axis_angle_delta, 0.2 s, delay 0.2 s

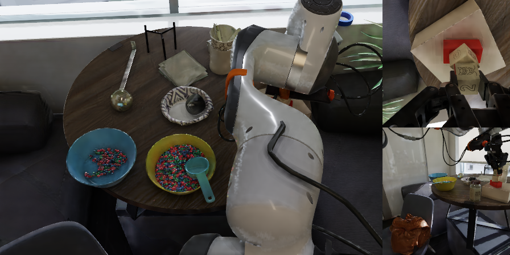R 585 -537 142, 25 -23 -94, 68 73 0, 30. Camera 144 -2 779, 55 -31 -78, -50 -87 -1

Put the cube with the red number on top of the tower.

position: -0.4 0.3 0.9; rotation: -0.52 -0.86 -0.02 1.0; gripper: 0.0
